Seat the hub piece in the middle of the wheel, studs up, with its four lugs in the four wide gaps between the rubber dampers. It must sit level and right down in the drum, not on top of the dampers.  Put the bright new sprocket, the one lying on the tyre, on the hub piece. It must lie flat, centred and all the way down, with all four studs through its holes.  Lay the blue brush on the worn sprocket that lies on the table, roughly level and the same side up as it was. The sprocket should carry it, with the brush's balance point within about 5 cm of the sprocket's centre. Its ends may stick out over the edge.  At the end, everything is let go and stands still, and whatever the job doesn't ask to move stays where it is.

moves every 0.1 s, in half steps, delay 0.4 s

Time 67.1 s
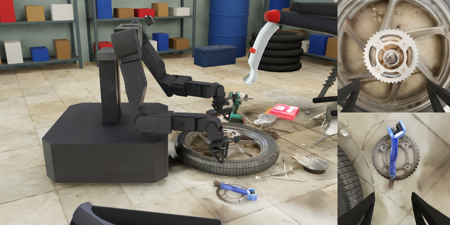C520 R559687599529595487458501409054e468645613 L576671699528596508527500404099e504629739

L504498506
hold
hold
hold
hold
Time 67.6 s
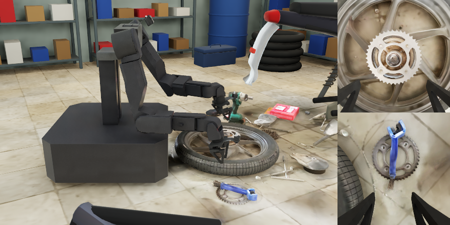C520 R559687599529595487458501409054e468645613 L576671700528596509527501404099e504629740

hold
hold
hold
hold
hold
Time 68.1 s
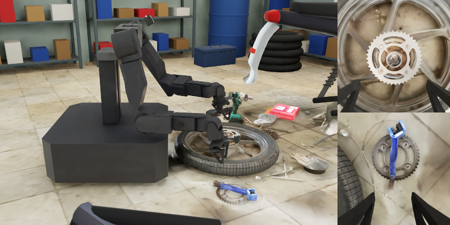C520 R559687599529595487458501409054e468645613 L576671700528595509527501404099e505628740

hold
hold
hold
hold
hold
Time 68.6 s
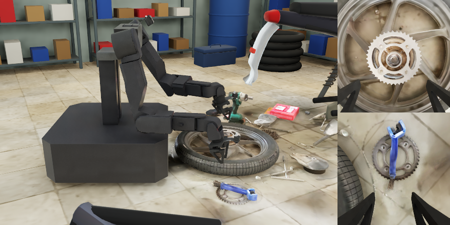C520 R559687599529595487458501409054e468645613 L577670700528595509527501404099e505628740

hold
hold
hold
hold
hold
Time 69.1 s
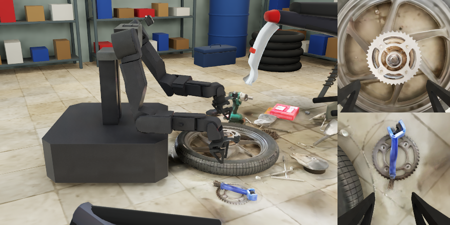C520 R559687599529595487458501409054e468645613 L577670700528595509527501404099e505628740

done
